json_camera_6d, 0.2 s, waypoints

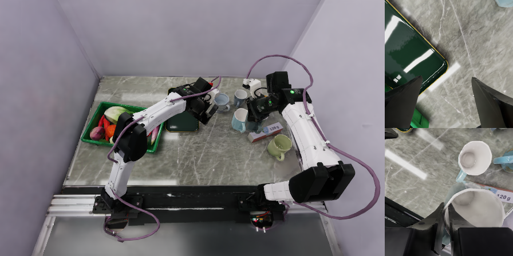R 242 -46 767, -34 6 94, 83 -46 33, 9. L 37 -57 885, 34 13 93, 74 58 -35, 88. Camera 863, 2 -51 -86
{"right": {"position": [0.242, -0.046, 0.767], "rotation": [-0.446, -0.888, -0.109, 0.827, -0.456, 0.328], "gripper": 0.009}, "left": {"position": [0.037, -0.057, 0.885], "rotation": [0.584, -0.805, -0.107, 0.735, 0.580, -0.351], "gripper": 0.088}}

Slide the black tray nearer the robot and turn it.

{"right": {"position": [0.243, -0.033, 0.762], "rotation": [-0.469, -0.879, -0.085, 0.817, -0.469, 0.336], "gripper": 0.000}, "left": {"position": [0.035, -0.042, 0.897], "rotation": [0.623, -0.781, -0.046, 0.724, 0.598, -0.344], "gripper": 0.088}}
